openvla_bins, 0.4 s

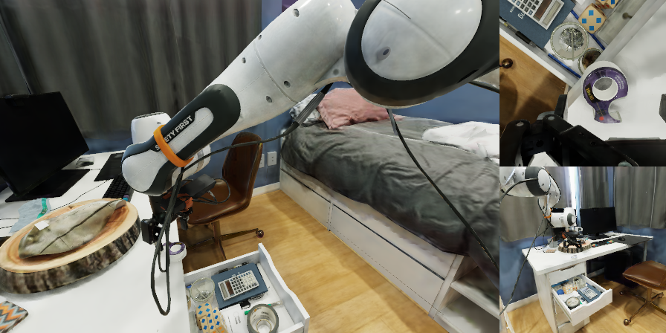R -215 204 596, 2 92 39, -47 35 -81, 84. Camera 478, -2 -92 -39

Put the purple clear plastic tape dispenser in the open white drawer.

128 151 139 128 128 128 253
